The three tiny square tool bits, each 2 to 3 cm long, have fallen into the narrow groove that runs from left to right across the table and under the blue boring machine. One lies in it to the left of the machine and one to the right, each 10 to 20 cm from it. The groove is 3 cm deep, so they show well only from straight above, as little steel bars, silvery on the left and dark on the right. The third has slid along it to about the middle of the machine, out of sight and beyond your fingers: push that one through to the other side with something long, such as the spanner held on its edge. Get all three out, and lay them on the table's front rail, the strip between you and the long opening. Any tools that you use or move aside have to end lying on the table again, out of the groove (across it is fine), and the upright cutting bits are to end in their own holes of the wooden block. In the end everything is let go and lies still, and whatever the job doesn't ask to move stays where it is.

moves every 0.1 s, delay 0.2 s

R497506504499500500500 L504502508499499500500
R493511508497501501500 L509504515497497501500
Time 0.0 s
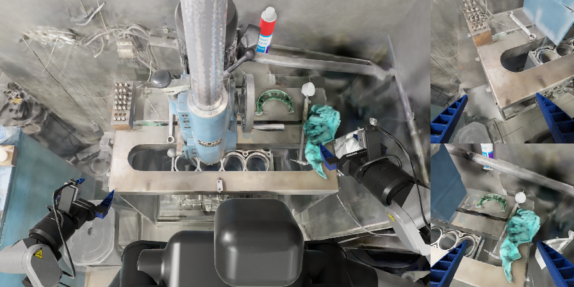C569 R590703329478559577596500527102e633688226 L409735305531558576593499463102e411728204

R485525517493502501487 L520507531494495502486e478474506
R479535525491502501487 L527510544492494502486e464464519
R474544527488502502482 L533515547490495503481
R475545529488503502489 L534513550491494503487
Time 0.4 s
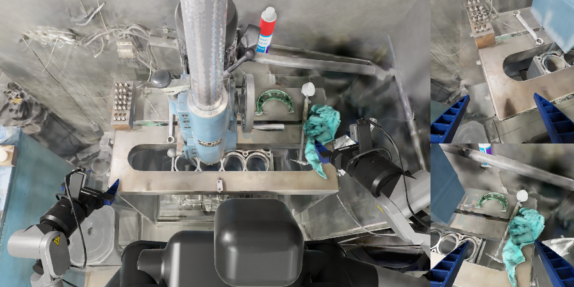C569 R583713338479565573597505523088e633678236 L416739320522565572596497474087e401718214

R475546529488503501484 L535512552491494503483
R475546529488503501489 L534512552491494503488
R476545529488502501483 L532512552491494504483
R477545530488503501488 L530512552491494505488
